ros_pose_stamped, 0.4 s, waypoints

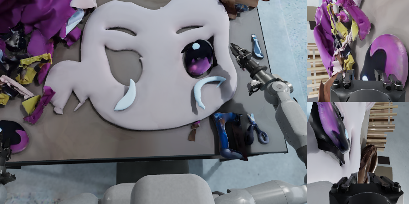R 688 -400 129, 88 42 -23, 18 16 97, 26. L 310 668 45, 90 19 -39, -38 -8 -92, 50. Camera 120 -5 1076, 30 -1 -95, -3 -100 0
right_pose: {position: {x: 0.6878, y: -0.3998, z: 0.1294}, orientation: {x: 0.397, y: 0.677, z: 0.512, w: 0.348}}
right_gripper: {position: 0.0258}
left_pose: {position: {x: 0.3104, y: 0.6681, z: 0.0448}, orientation: {x: -0.649, y: 0.524, z: -0.347, w: 0.428}}
left_gripper: {position: 0.0497}

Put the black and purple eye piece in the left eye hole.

right_pose: {position: {x: 0.6878, y: -0.3998, z: 0.1292}, orientation: {x: 0.397, y: 0.677, z: 0.512, w: 0.348}}
right_gripper: {position: 0.0271}
left_pose: {position: {x: 0.2687, y: 0.6602, z: 0.0327}, orientation: {x: -0.650, y: 0.525, z: -0.345, w: 0.429}}
left_gripper: {position: 0.0486}
